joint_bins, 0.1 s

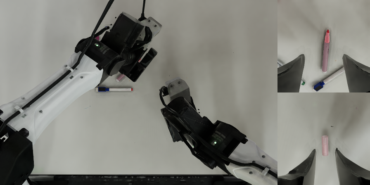R joints 48 82 41 -25 9 21, 200 -105 36, 40 22 -89, 43 -90 -3, 33. L joints -36 117 86 -32 2 4, 374 33 51, 36 -30 -88, -65 -76 0, 67. Camera 151 5 752, 19 0 -98, 0 -100 0

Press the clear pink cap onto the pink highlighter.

128 130 128 128 128 128 98 128 128 128 128 129 129 205
